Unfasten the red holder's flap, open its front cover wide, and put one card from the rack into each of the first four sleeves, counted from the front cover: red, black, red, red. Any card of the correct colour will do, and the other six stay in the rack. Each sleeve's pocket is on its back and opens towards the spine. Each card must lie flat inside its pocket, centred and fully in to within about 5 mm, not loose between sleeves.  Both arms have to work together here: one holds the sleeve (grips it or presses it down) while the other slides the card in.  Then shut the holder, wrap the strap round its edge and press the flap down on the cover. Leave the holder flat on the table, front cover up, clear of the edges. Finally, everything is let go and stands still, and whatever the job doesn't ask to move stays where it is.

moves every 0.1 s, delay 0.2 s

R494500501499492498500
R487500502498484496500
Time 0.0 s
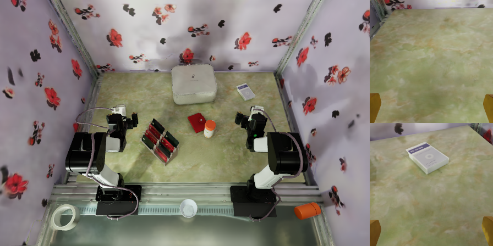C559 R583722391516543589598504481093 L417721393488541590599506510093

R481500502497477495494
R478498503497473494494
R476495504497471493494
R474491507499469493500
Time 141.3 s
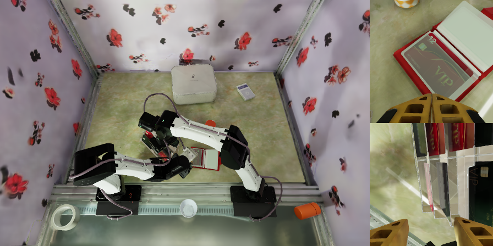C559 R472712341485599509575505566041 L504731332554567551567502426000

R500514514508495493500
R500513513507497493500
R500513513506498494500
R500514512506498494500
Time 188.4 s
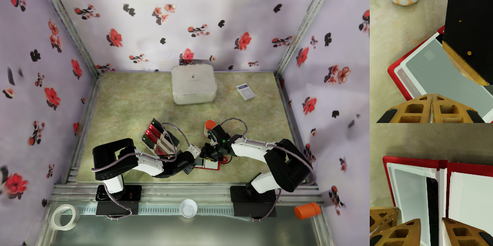C559 R520737337451587505586549488017 L509738339552568551568503427000

R500498504 L497504498
R500498504 L497504498
R499498504 L497504498
R499499504 L497504498
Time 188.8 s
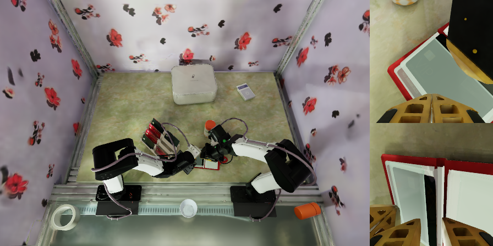C559 R520737337451587504586549489017 L509738339552568551568503427000

R499499504 L497504498
R498498504 L497504498
R498498503 L497504498
R495498504 L497504498
R492497504 L497504498
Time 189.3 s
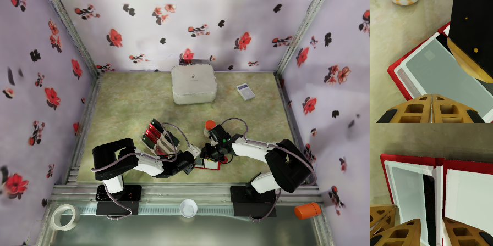C559 R520737337451587504587549488017 L509738339552568551568503427000

R493498503 L497504498
R492500502500500499500 L497504498
R492502500 L497504498
R492503499 L497504498
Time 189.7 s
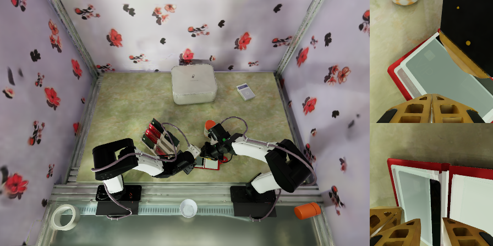C559 R520735339451587505586549489017 L509738339552568551568503427000

R495504498 L497504498
R497504497 L497504498
R497504497 L497504498
R497504497 L497504498
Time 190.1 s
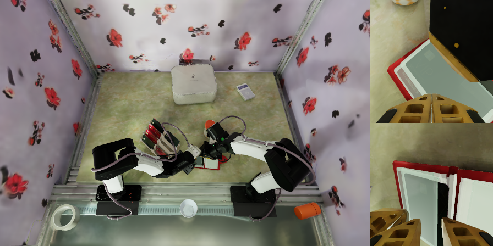C559 R518735339452587506587549490017 L509738339552568551568503427000

R497504497 L497504498
R497503498 L497504498
R499503498 L497504498
R499503498 L497504498
R499502498 L497504498
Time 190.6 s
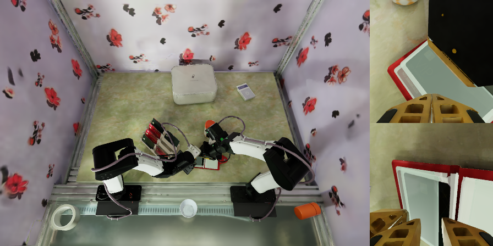C559 R518735339452588505587548489017 L509738339552568551568503427000

R499502498 L497504498
R499502498 L497504498
R499502498 L497504498
R500502499 L497504498
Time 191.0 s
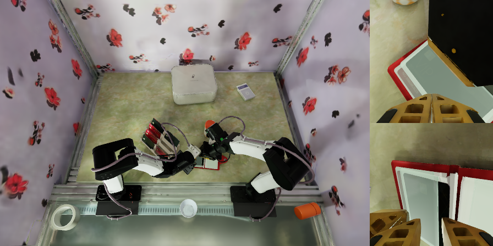C559 R518736339452588505587548488017 L508738339552568551568503427000

R500502498 L497504498
R500502498 L497504498
R500502498 L498504498
R500502499 L498504498
R503500498500500501500 L497504498
R507497497500500502500 L497504498
R510499496501500503500 L498504498
R514502496501500503500 L498504498
R512505495 L497504498
R510507496 L497504498
R507507496 L497504498
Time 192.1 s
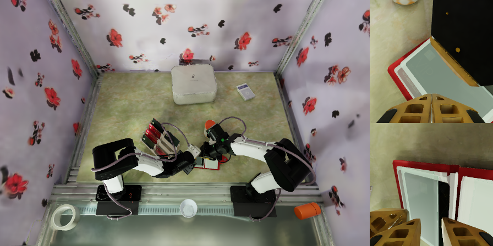C559 R518735339449586506585551489017 L508738339552568551568503427000

R505507496 L498504498
R505507496 L498504498
R503507498499501497500 L497504498
R500506498498501497500 L497504498
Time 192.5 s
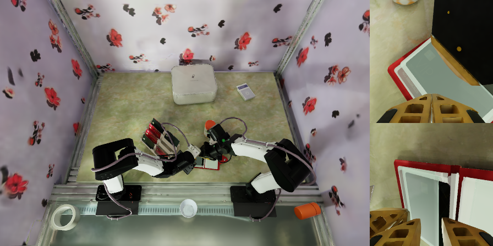C559 R518736339449586506585552489017 L508738339552568551568503427000

R501506497498501497500 L498504498
R503506498498501497500 L498503498
R503506497499500497500 L498504498
R503506497499500497500 L498504498
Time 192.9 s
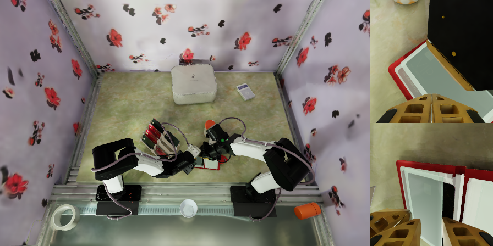C559 R517736339448585506585552489018 L508738339552568551569502427000

R504506497499500497500 L498503498
R504506497499500497500 L498504497
R503506497499500497500 L498503498
R504506497499500497500 L498503498
R504506497499500497500 L498503497
R504506497499500497500 L498503498
R504506497499500497500 L498503497
R503506497499500497500 L498504497
R503506497499500497500 L498503498
R504506497499500497500 L498503497
R507500497 L498503498
R511494497499500499500 L498503498
R516496496 L498496498500501499500
R520497496500500501500 L498490498501501498500
R518498496 L498490497501502497500
R515502496 L493491497501501498500
R510505495 L491492497
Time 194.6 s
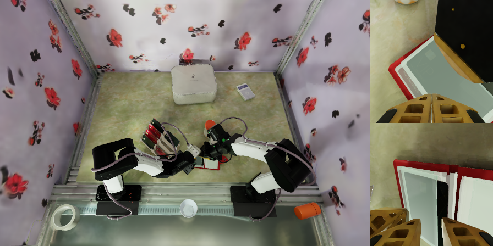C559 R519735339449586506585551489018 L508738339552568551569502427000

R507504497 L491492498
R505502499 L497492500502501497500
R505502499 L499495501501500498500
R506502499 L501498502
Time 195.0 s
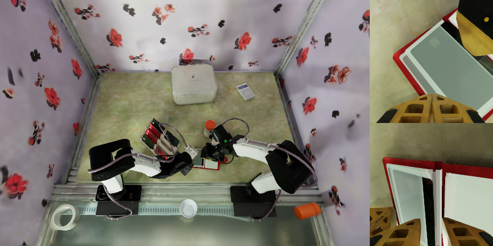C559 R521737338450586506585551489018 L505739337551570550568503427000

R506502499 L501501502501500499500
R506502499 L501501502
R506502499 L501501502
R506502498 L501501502
R505502498 L501501502
